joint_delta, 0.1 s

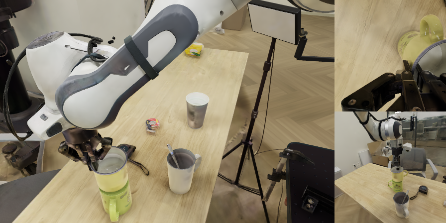R joints -17 42 24 -92 -24 126 -96, 677 29 168, -5 -5 -100, -91 -40 6, 6. Camera 346 368 663, 27 -76 -59, -94 -34 0

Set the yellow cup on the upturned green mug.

R499505507518512479491494
